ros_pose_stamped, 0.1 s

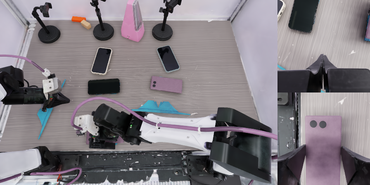R 112 118 54, -3 69 -72, 100 3 -1, 72. L 237 266 90, 23 -77 -59, -96 -29 2, 0. Camera 15 -13 709, 38 -1 -92, 0 -100 1
right_pose: {position: {x: 0.1119, y: 0.1184, z: 0.0538}, orientation: {x: -0.647, y: -0.666, z: -0.256, w: 0.270}}
right_gripper: {position: 0.0720}
left_pose: {position: {x: 0.2368, y: 0.2656, z: 0.0903}, orientation: {x: 0.720, y: -0.527, z: 0.358, w: 0.274}}
left_gripper: {position: 0.0000}

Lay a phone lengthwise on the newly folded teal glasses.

right_pose: {position: {x: 0.1129, y: 0.1199, z: 0.0492}, orientation: {x: -0.648, y: -0.666, z: -0.256, w: 0.267}}
right_gripper: {position: 0.0602}
left_pose: {position: {x: 0.2367, y: 0.2656, z: 0.0902}, orientation: {x: 0.720, y: -0.527, z: 0.358, w: 0.274}}
